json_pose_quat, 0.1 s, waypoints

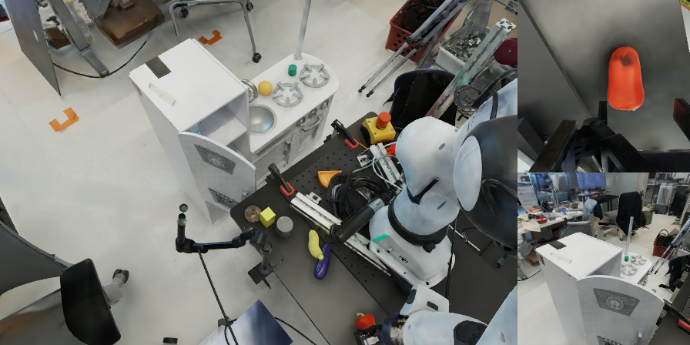R -135 220 436, 14 1 -99, 31 95 5, 66. Camera -15 457 1281, 37 -27 -89, -58 -82 0
{"arm": {"position": [-0.135, 0.220, 0.436], "rotation": [0.067, 0.158, 0.985, 0.015], "gripper": 0.066}}

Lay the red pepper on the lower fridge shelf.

{"arm": {"position": [-0.133, 0.212, 0.400], "rotation": [0.067, 0.155, 0.986, 0.005], "gripper": 0.065}}
